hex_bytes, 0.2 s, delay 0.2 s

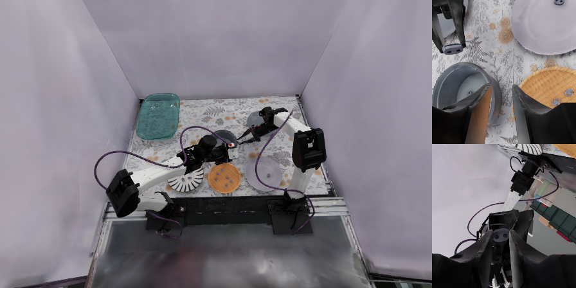R 103 756 467, -86 47 -21, 44 48 -76, 20. L 52 765 395, 83 47 30, 13 37 -92, 26. Camera 941, -2 86 51, 100 2 0

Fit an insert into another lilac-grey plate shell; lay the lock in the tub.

84776E84477489B64AFFF7788777FF770705823B61
